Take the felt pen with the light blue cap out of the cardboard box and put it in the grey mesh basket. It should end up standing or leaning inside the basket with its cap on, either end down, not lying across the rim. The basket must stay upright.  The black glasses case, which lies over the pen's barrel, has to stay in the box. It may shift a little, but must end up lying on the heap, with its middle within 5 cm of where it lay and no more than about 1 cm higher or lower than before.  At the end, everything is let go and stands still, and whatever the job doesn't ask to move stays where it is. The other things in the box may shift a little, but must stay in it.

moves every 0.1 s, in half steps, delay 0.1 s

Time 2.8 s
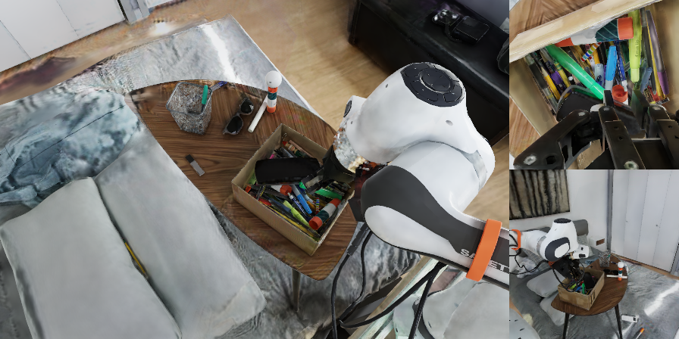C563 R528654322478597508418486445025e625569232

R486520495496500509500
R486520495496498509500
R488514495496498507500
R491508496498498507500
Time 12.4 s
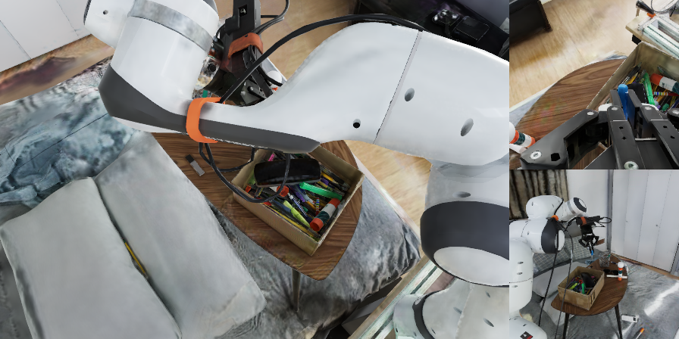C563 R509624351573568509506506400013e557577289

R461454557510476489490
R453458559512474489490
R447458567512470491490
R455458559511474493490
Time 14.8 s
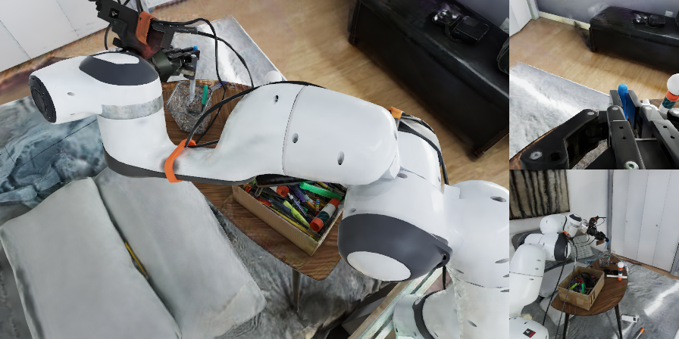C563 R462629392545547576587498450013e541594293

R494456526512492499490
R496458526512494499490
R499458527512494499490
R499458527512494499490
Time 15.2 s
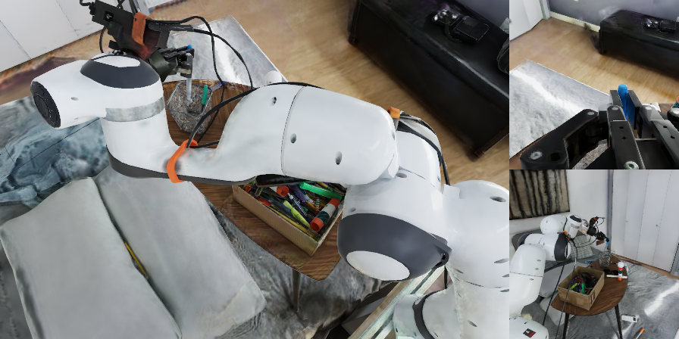C563 R459629394541545579589497455013e541594293

R502456526513496501490
R506454523513498501490
R511452518511500503490
R512452516511502503490
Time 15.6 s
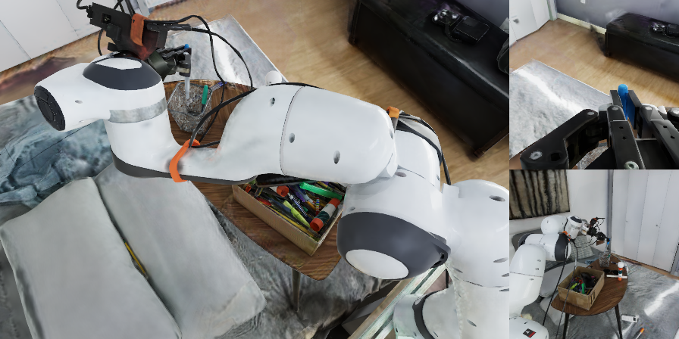C563 R457630395539545581591496458013e541594293

R514450515511502503490
R514450515511504503490
R513454511509504504490
R510466506505504505490
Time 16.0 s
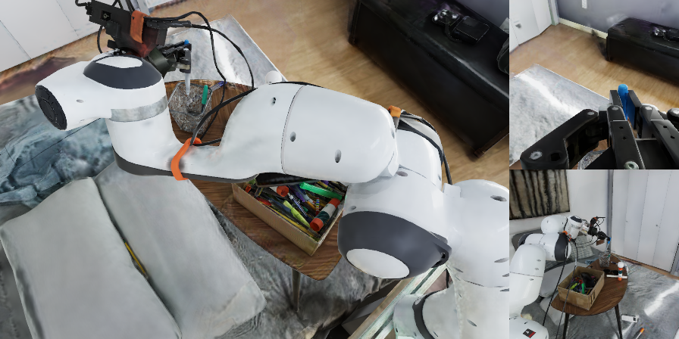C563 R458626397539542582591498458013e541593293

R506480500
R504492499
hold
R501506498
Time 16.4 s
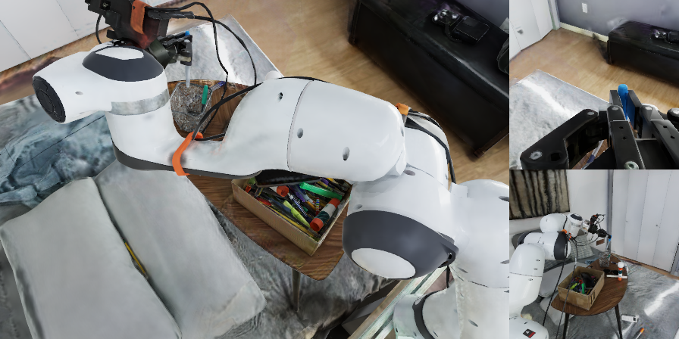C563 R459623397539542582591500458013e542592293

R501506498
R500506498
R500506498
R498506499
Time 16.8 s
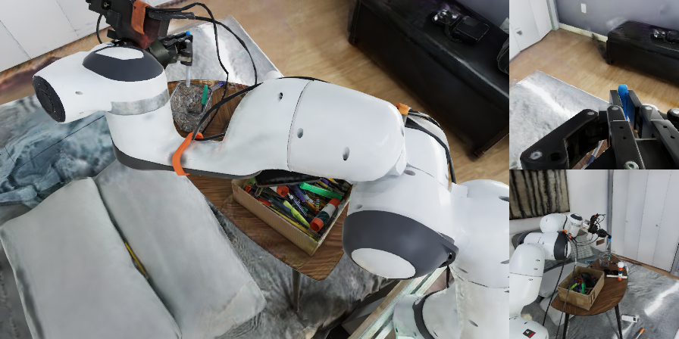C563 R459623397539541582590500457013e542593293

R498506499
R498504499
hold
hold
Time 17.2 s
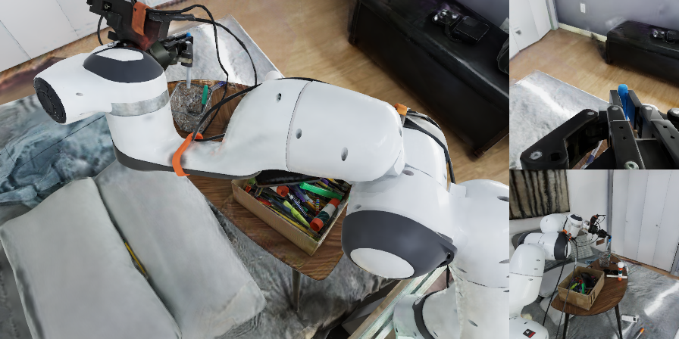C563 R459624397539541582590500457013e542593293

hold
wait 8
R497524495
R494548491
R490576486
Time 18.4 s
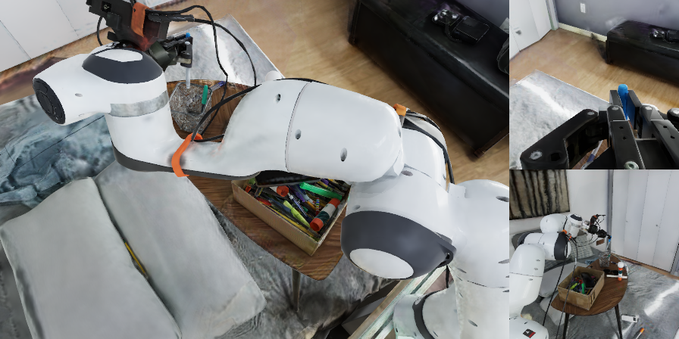C563 R459625397540542582590500457013e541594293

R491594482
R494580483
R496574484
R497564488
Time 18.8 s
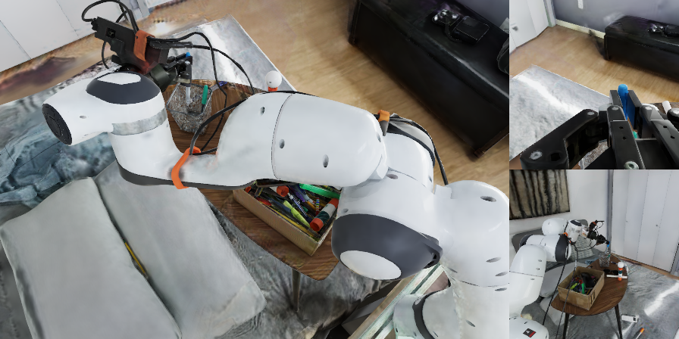C563 R457639394541542581589499455013e539597293

R498556490
R498550492
R499544494
R499538496
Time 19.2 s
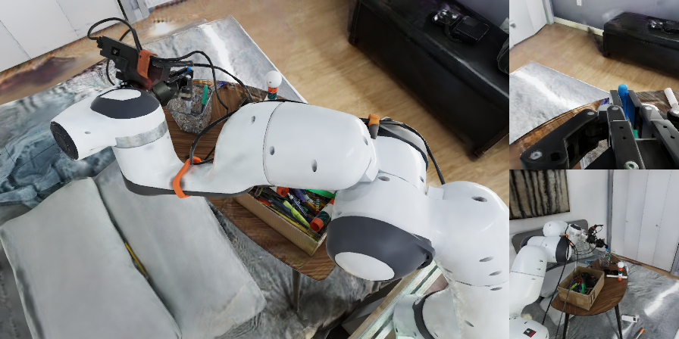C563 R456646392541542581589499455013e538598293

R500530498
R500526498
R500522498
R500522498
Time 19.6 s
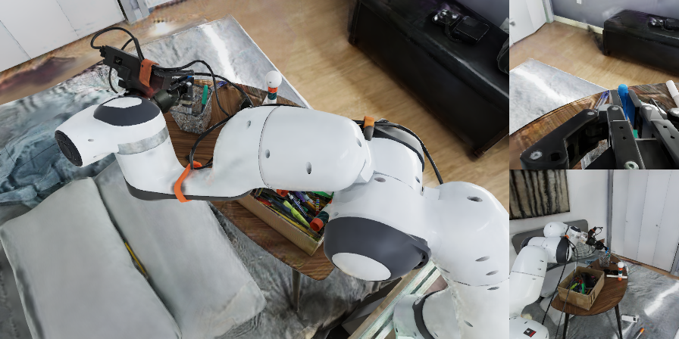C563 R456650391541542581589499455013e537599293

R500518500
R500518500
R500516502
R500512502
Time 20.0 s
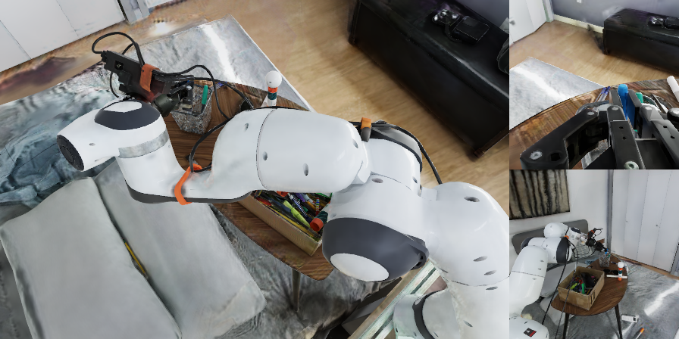C563 R456652391541542581589499455013e537600293

R501510504
R501506504
R501504504
R501504504
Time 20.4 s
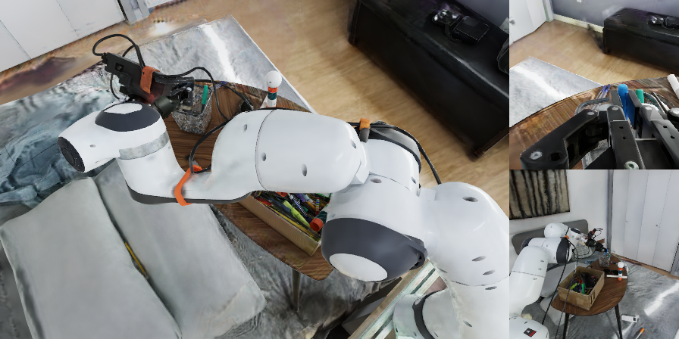C563 R456653391541542581589499455013e537600293

R501504504
R505502503
R506498500
R506494499
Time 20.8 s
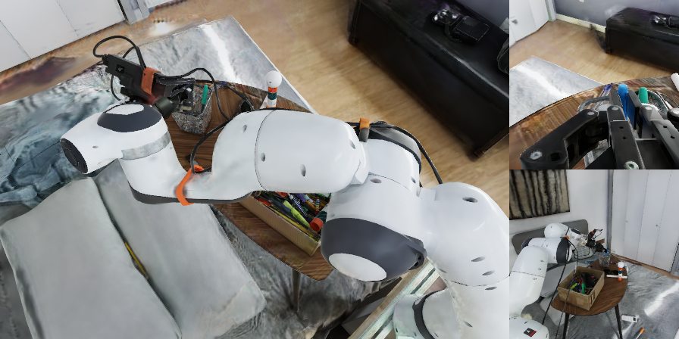C563 R455655391540542582590500456013e537600293

R505490497
R503490497
R501494498
hold
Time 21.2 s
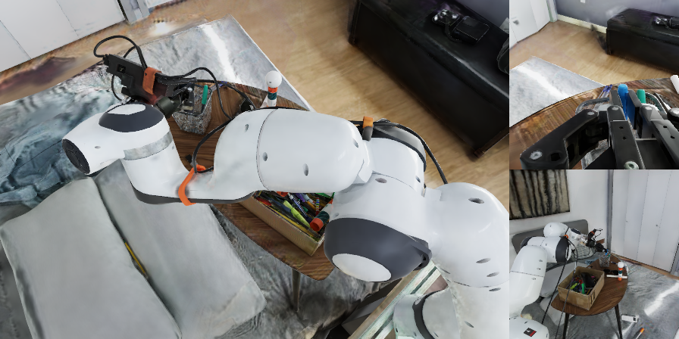C563 R456653391539542582590500457013e538598293

hold
hold
R499502502500500500520
R499502502500500500520
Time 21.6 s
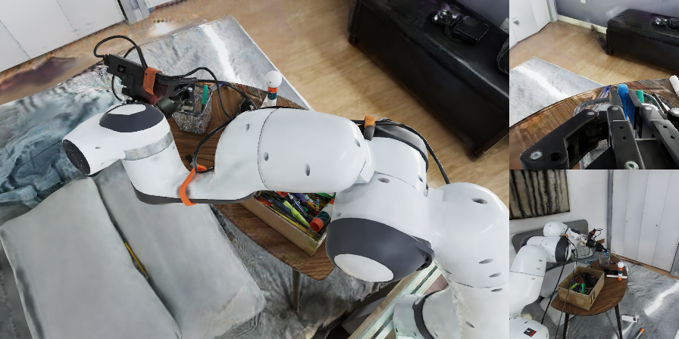C563 R456653391539542582590500457013e538598293

R499502502500500500519
R499502502500500500510
hold
hold
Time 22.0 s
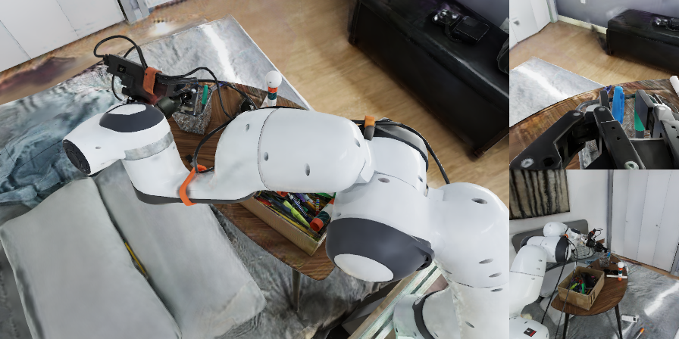C563 R456653391539541582590500457032e538598293

hold
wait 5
R493464487500500500540
R485428473500500500540
R479392458500500500540
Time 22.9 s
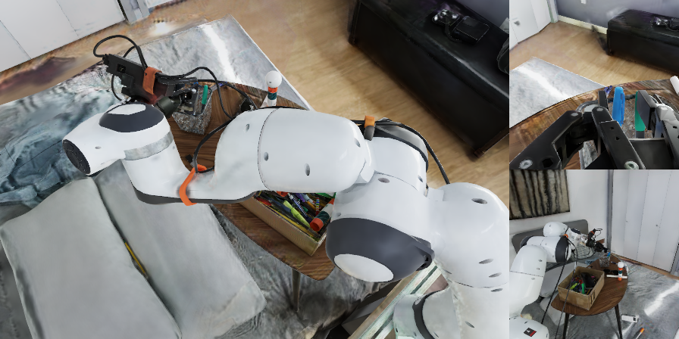C563 R455651391539541583590501457044e538597292

R480368445499500496540
R489396455497502497535
R499438469495502495526
R506478484495504495517
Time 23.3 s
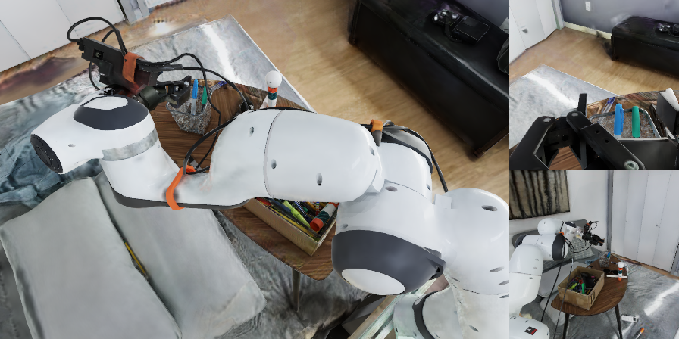C563 R451635385537540584591503459080e538595289

R511498493493504496509
R511502493493504496500
R509502494493504496500
R507502494493502496500
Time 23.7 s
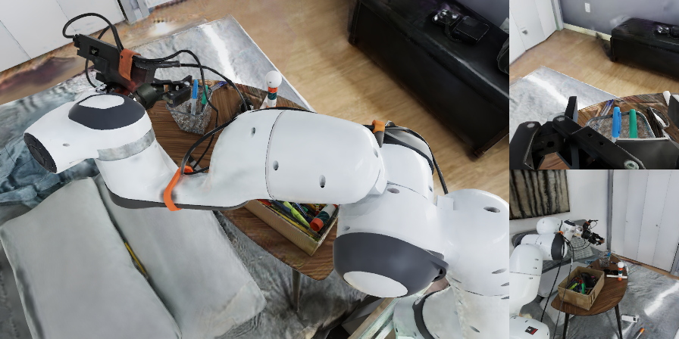C563 R452635384538540583591501458088e538595288

R503502495
hold
hold
hold
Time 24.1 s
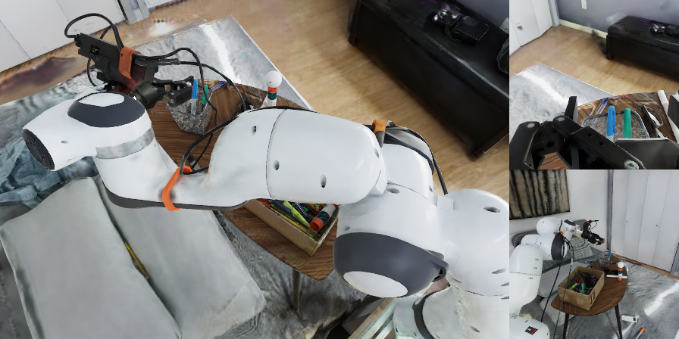C563 R453635384539541582590499457088e538595288

hold
hold
hold
hold
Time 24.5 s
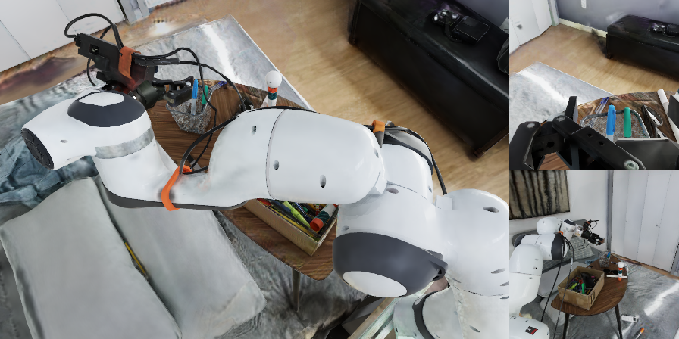C563 R452635384539541582590499457088e538595288

hold
hold
hold
hold
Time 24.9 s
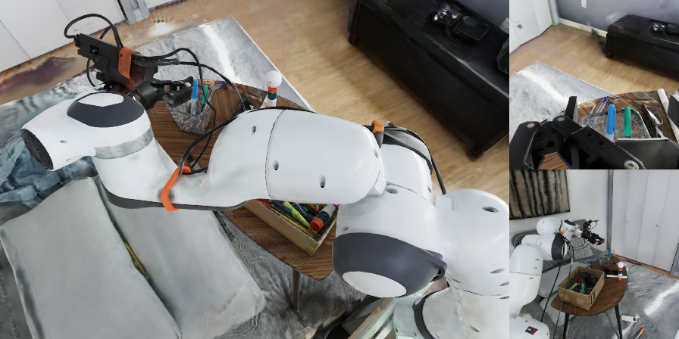C563 R452635384539542582590499457088e538595288

hold
hold
hold
hold
